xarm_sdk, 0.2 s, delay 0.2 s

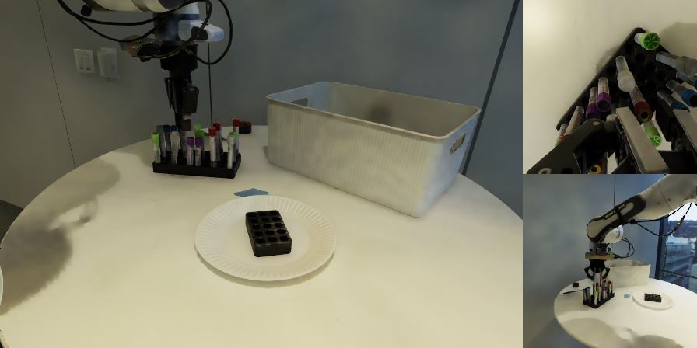R 564 84 105, -1 0 -100, 58 81 -1, 30. Camera -57 -355 346, 83 34 -44, 39 -92 3
arm.set_servo_cartesian([563.7, 84.5, 105.3, -179.7, -0.7, 144.5])
arm.set_gripper_position(295)

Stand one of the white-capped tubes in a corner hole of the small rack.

arm.set_servo_cartesian([563.1, 67.9, 145.6, -179.2, -1.2, 147.1])
